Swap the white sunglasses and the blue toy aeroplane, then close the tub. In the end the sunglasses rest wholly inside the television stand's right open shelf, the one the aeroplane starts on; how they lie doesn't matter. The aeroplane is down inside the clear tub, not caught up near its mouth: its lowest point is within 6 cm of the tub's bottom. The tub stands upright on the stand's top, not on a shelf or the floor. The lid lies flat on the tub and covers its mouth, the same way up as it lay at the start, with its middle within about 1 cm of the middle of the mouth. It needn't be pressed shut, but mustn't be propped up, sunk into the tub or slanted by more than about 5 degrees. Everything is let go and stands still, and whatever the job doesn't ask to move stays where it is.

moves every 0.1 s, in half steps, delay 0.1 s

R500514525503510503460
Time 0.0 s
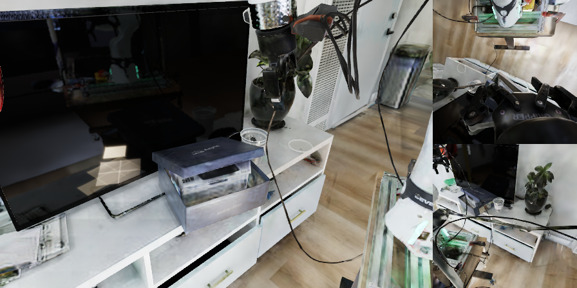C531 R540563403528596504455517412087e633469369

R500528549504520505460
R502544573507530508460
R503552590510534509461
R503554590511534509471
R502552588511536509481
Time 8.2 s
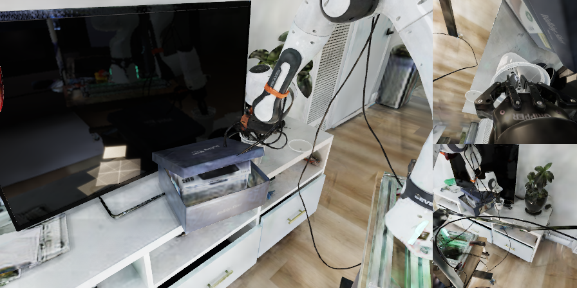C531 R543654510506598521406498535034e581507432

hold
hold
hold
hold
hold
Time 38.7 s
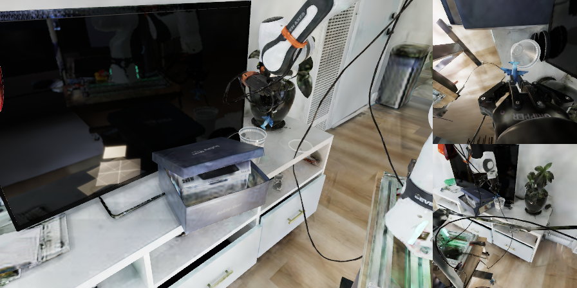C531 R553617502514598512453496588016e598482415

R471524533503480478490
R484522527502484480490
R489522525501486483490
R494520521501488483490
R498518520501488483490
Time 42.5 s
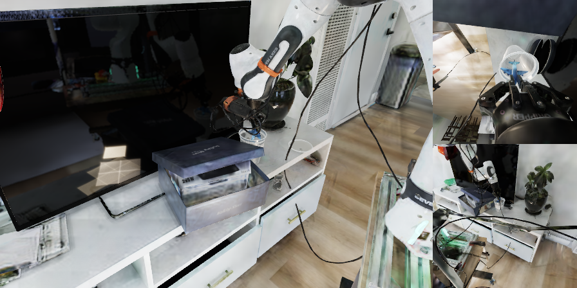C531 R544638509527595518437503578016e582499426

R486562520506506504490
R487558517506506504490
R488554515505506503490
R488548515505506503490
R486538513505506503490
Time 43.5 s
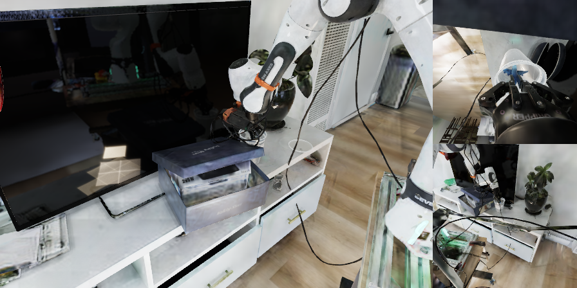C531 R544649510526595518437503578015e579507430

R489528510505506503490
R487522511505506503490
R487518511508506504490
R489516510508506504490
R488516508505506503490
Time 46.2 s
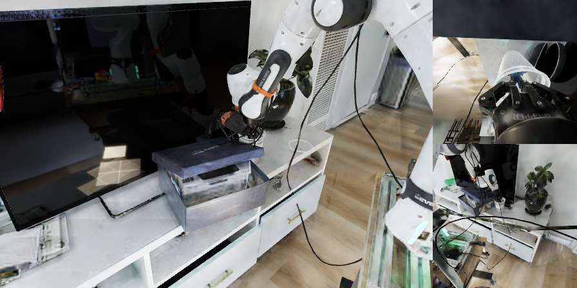C531 R542653512526594520440499580015e576510430

R503486497497498499510
R503476497
R503438497
R504404494
R517374494498502501500
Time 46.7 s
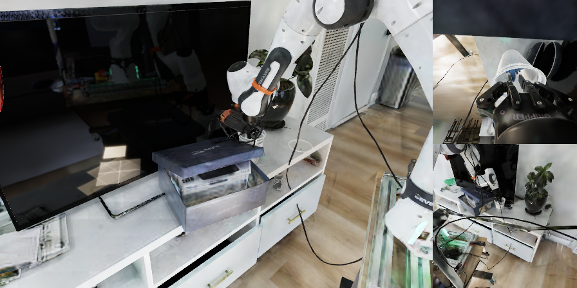C531 R541648513525595521439499580025e578507428

R531356492496506501500
R561392494495514504500
R588436498494520506500
R606478502492524509500
R585502501494516506500
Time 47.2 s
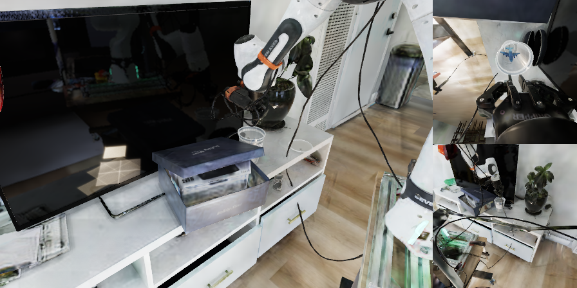C531 R550629515524596516448498585025e585496425

R580512507496516508500
R575512510497518509500
R582512512498522511500
R565506512499516511500
R570504514499518511500
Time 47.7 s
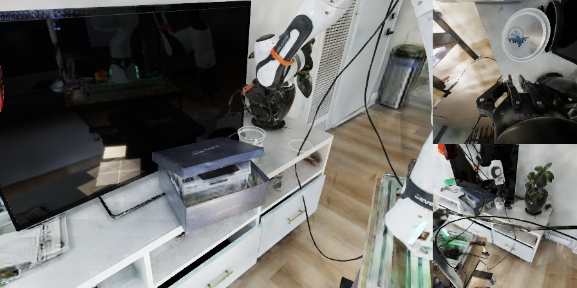C531 R565632517521597510460499592025e591494427

R573504516499520511500
R582506517498522513500
R564504514499516509500e536492513
R571504516499516511500
R571506516499518511500
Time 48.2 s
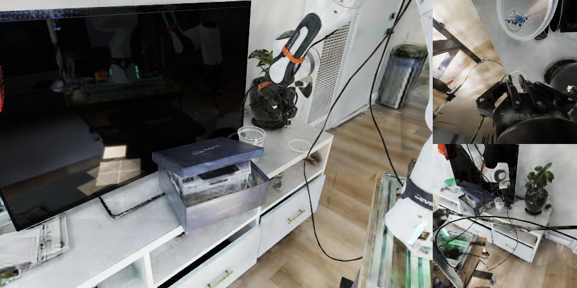C531 R579633520517598506472499596025e597494430

R579508516498522513500
R561506511499516511500
R561512513499516511500
R562520515499518511500
R571528516498522513500
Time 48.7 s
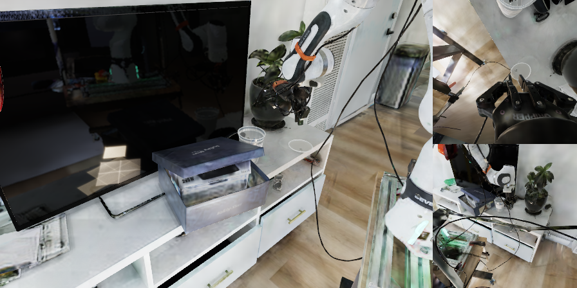C531 R592635522511599502486500599025e604494433

R554526516499516511500
R546548518501512510500
R535572518501510508500
R533592516501510510500
R525610517501508508500
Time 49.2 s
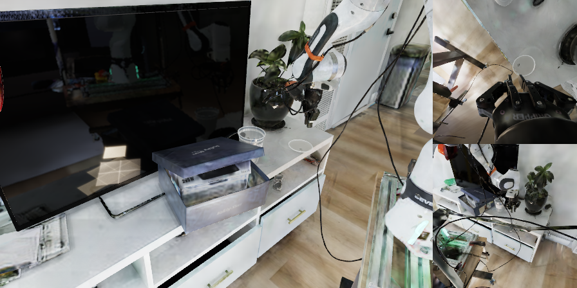C531 R602640523505600499496501600025e609497437

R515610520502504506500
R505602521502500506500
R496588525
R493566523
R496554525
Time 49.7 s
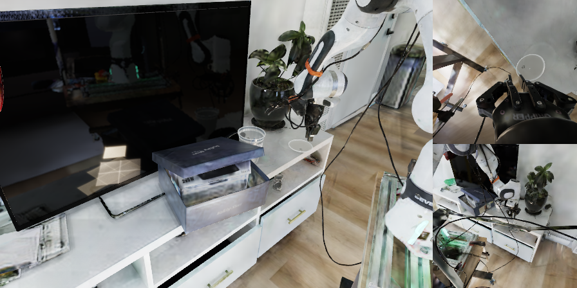C531 R605656523502600499498501600025e610505444

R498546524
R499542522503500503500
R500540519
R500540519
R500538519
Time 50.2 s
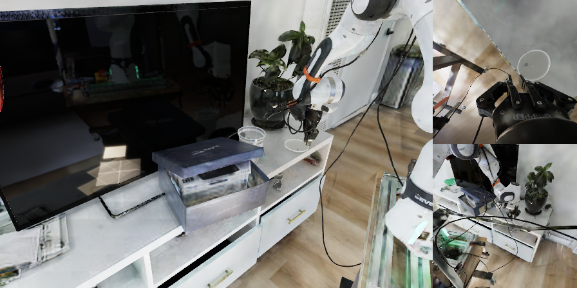C531 R604661523501600499498501600025e610509447

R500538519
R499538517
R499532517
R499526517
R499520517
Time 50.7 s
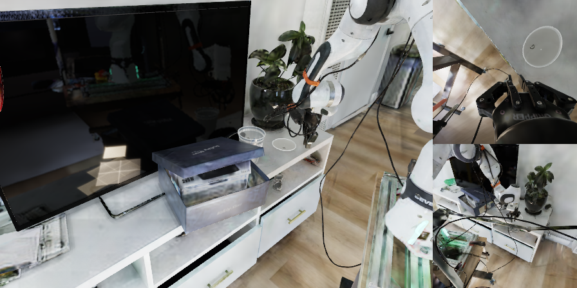C531 R604664523501600499498501600025e610512448

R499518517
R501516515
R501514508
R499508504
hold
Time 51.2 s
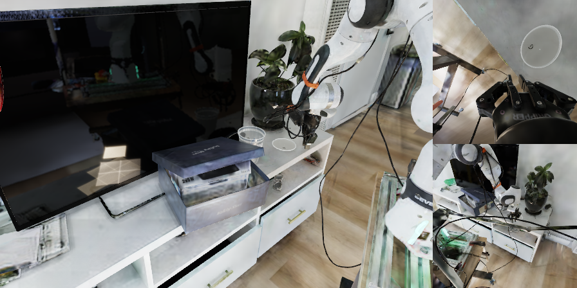C531 R604666525501600500498500600025e610514449

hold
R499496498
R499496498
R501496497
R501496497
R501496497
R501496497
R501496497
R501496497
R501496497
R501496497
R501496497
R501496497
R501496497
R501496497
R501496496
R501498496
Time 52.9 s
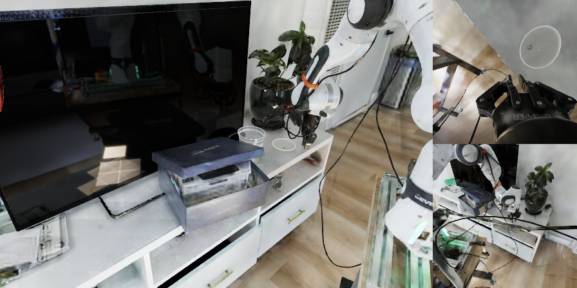C531 R604666526500600501498499600025e610514450

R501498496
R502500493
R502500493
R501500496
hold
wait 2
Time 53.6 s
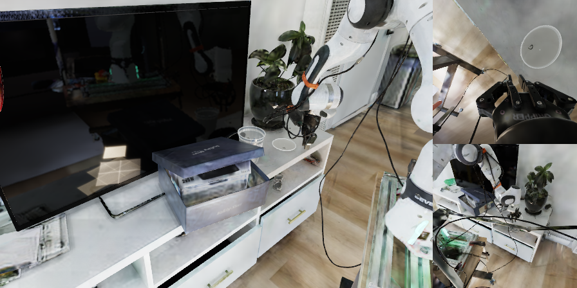C531 R604666526500600500498500600025e610514449

R479504505498490501500
R455510511498482501500
R434514518498474501500
R424518526500472500500
R434520529502474499500
R449530530501476497500
